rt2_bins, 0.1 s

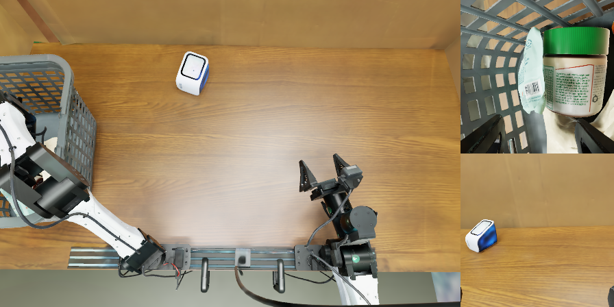R 241 -197 197, 96 27 -4, 26 -95 -19, 97. L 208 608 145, -51 38 -77, 81 -9 -58, 51. Camera 11 48 914, 33 -1 -94, 1 -100 1

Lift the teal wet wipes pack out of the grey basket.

0 128 128 128 128 128 128 0 126 130 125 128 128 128 125
